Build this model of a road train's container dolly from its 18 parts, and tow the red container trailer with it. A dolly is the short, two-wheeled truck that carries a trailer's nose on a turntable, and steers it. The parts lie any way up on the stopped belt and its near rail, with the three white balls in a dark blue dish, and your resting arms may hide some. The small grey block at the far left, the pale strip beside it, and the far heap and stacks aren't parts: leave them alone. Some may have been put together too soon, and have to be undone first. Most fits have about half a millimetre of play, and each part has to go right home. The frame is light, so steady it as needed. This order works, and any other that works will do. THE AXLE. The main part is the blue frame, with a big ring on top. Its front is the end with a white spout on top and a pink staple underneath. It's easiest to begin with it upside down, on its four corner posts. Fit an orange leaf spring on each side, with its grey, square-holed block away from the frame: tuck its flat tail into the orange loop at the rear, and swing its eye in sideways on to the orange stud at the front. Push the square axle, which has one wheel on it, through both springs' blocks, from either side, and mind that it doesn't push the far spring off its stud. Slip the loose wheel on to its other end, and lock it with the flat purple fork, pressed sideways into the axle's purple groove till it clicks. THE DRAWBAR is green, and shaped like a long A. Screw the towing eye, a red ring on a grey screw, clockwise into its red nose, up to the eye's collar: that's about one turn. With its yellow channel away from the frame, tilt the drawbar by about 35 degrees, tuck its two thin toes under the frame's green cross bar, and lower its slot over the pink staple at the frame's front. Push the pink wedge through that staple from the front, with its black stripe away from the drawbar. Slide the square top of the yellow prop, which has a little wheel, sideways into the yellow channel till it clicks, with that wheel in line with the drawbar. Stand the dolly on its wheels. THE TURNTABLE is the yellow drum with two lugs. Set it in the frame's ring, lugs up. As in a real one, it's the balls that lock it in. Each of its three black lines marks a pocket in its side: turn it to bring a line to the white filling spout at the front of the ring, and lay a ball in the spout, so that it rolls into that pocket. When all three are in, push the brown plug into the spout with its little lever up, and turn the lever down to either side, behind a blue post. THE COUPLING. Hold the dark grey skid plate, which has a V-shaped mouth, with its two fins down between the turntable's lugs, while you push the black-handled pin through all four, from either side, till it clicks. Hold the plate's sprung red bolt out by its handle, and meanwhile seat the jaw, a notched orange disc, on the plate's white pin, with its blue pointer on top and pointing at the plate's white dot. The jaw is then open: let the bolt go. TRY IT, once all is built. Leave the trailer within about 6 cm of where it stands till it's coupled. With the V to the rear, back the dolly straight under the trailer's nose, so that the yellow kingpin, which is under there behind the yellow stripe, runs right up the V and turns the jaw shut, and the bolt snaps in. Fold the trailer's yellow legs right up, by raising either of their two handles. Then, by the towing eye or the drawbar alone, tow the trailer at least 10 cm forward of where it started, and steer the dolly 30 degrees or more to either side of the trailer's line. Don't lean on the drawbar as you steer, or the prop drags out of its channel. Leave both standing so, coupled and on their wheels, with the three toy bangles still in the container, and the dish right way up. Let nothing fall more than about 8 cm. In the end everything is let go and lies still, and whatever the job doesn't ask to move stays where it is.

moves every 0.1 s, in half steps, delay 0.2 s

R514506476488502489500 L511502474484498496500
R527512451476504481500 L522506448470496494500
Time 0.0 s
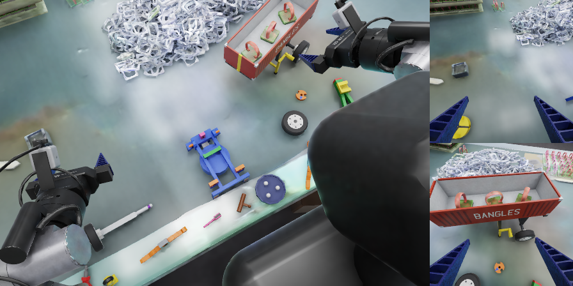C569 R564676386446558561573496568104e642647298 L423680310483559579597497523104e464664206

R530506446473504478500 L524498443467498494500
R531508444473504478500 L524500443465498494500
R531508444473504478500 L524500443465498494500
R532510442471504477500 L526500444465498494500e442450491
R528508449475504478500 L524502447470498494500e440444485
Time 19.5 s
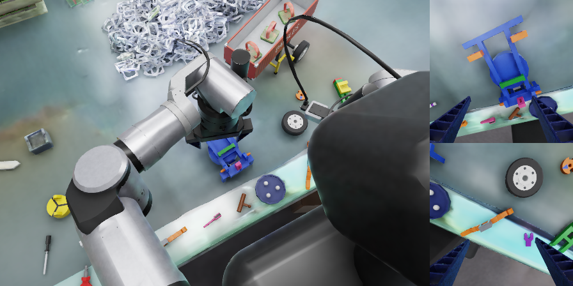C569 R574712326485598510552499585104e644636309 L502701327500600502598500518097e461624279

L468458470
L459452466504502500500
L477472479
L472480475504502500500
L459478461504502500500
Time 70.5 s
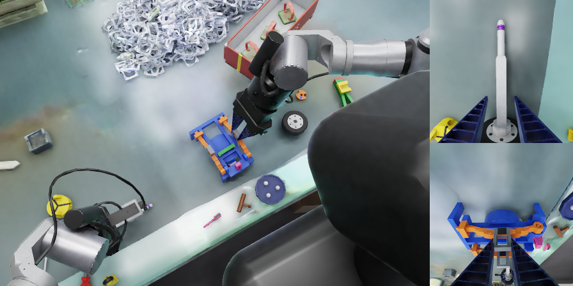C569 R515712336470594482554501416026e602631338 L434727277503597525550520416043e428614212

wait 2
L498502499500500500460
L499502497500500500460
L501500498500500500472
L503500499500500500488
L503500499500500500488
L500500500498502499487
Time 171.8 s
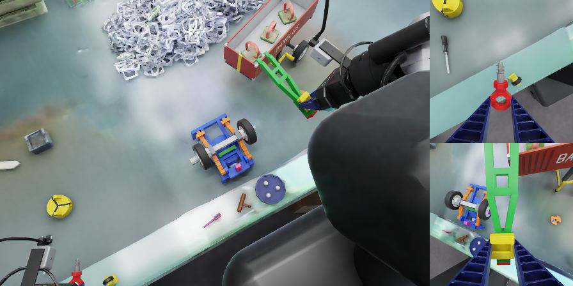C569 R552676343448583518566526571033e647624314 L426698244511596527599488501031e451620173

R462496487487520503490 L546458537496508487490
R460498486487520503490 L550462539496508487490
R459500484487520503490 L553468538494508486490
R456502480487520503490 L555472541492508485490
R457502478487520503490 L553476541492508485490
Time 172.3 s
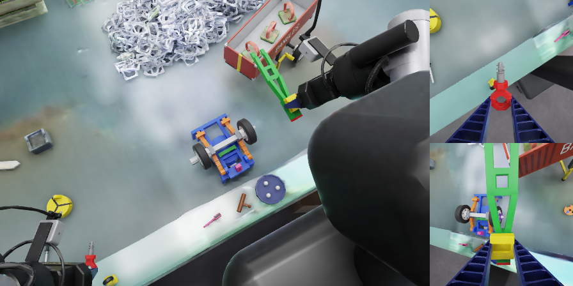C569 R542674340450584519578535552033e638628321 L437687253524595522597476497031e442614180

R458500477487520503490 L555484541492508485490
R458498477487520503490 L555492541493506483490
R458498477489520504490 L555496541493506483490
R461500476489520504490 L555498541492506485490
R463500472487520504490 L556498544492508485490
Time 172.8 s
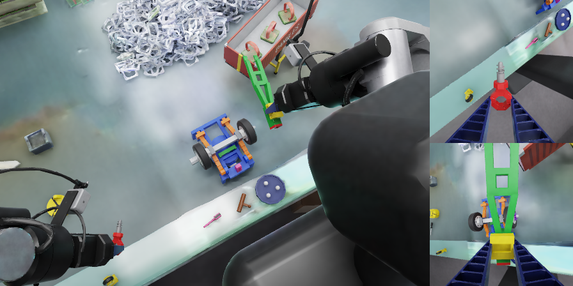C569 R531674335451585520585542531033e625635327 L452683263539591513592461494031e434611194

R462500474487520504490 L558498545491508482490
R469504477489520504490 L558498545494508481490
R473508478487520503490e471498512 L558498545494506481490
R476510477487520503490e475492514 L558498545491506482490
R481512484490520502490 L558498545493506483490
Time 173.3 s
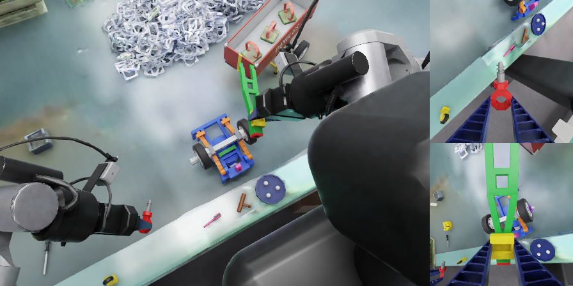C569 R523675329452585519588548507033e614640330 L467683274554584504584447492031e430620210

R483516480487522503490 L558498545493506483490
R485518481487522503490 L555498541493506483490
R486524488487520503490e490502502 L556500544493508483490e509518570
R488532494487522503490e497500501 L557502542491508482490e513514572
R488532501490522502490 L554504543490506484490
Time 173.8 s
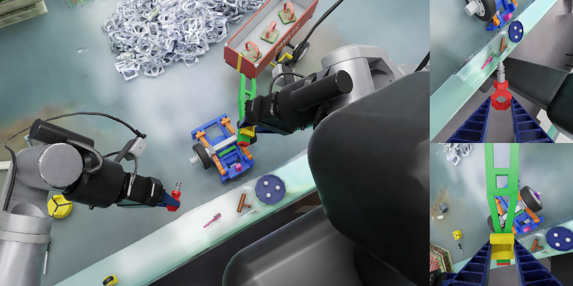C569 R517678325453586520585550485033e609642330 L482683286566575495574433492031e433631228

R486540502487522503490 L557504542492506485490
R487544507487520503490 L553504541492506485490
R491542509488518501490 L545504534494504486490
R495532506491514500490 L534502526495502488490e513498540
R497518501496508500490 L528502521495504488490e511492537
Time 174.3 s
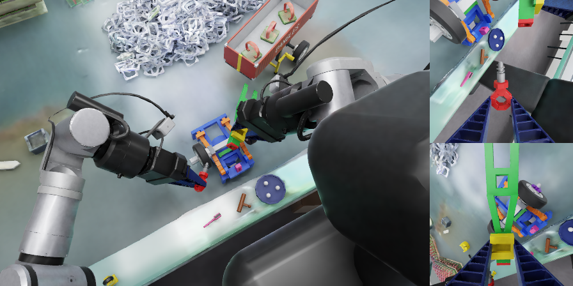C569 R514687328455587521579550464033e608645328 L496684296576564487564423493031e438636244

R501506498 L520506517496504491490
R502502496e504492504 L518506514496504491490
R502504496e505490507 L515504510495502493490
L513502509496502494490
L512502508496502494490
